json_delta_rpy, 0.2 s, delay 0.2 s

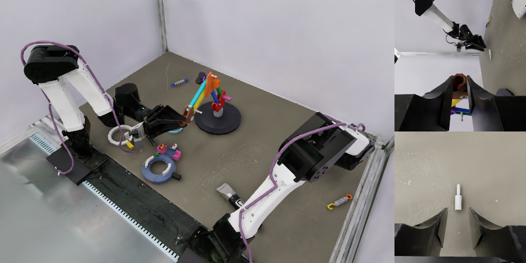R 444 -337 54, 32 82 -47, 93 -37 0, 38. L 211 1 184, 7 -100 3, -3 -3 -100, 23. Camera -230 -399 776, 54 42 -73, 60 -80 -1

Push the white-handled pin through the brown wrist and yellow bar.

{"right": {"position": {"x": 0.1, "y": 5.8, "z": -12.4}, "grip": 0.44}, "left": {"grip": 0.00}}
